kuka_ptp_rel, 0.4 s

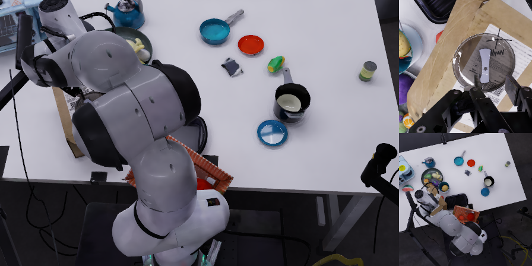R joints 18 0 16 -129 -1 129 -18, 433 291 204, 0 -1 -100, -80 60 -1, 37. Camera -352 -80 1293, 52 3 -86, 5 -100 0

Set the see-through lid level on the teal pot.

PTP_REL {A1 -0.18, A2 1.76, A3 -0.16, A4 -1.65, A5 -0.39, A6 3.67, A7 -0.86}
GRIP(36.6)
